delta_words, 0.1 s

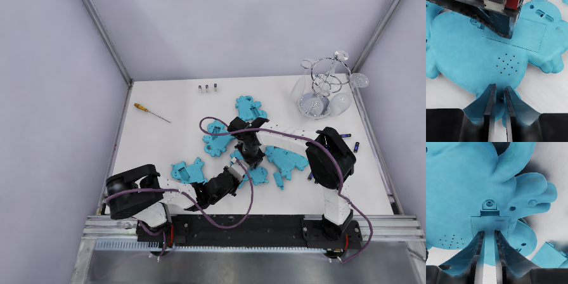R 101 894 383, -3 100 7, 89 0 45, 10. L 49 888 334, 64 44 64, 70 2 -71, 8. Camera 934, -6 87 49, 100 6 0

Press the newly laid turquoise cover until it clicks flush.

R right 4 up 28 near 2 cw 2 close 1 L up 13 near 2 tipnear 2 tipleft 2 open 1
